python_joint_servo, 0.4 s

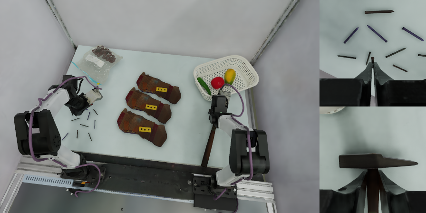R joints 4 96 45 -4 20 10, 360 -328 35, 57 -29 -76, -26 -95 17, 20. L joints 13 94 60 -47 4 61, 285 392 67, 18 -4 -98, -74 -66 -11, 2. Camera -91 -43 955, 46 3 -89, 10 -99 2
right.servo_j([0.075, 1.668, 0.789, -0.076, 0.345, 0.181])
right.gripper.move(0.020)
left.servo_j([0.223, 1.634, 1.043, -0.815, 0.076, 1.072])
left.gripper.move(0.002)

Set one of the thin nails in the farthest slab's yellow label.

right.servo_j([0.193, 1.598, 0.857, -0.022, 0.345, -0.273])
right.gripper.move(0.000)
left.servo_j([0.058, 1.614, 1.153, -0.536, 0.457, 0.844])
left.gripper.move(0.000)
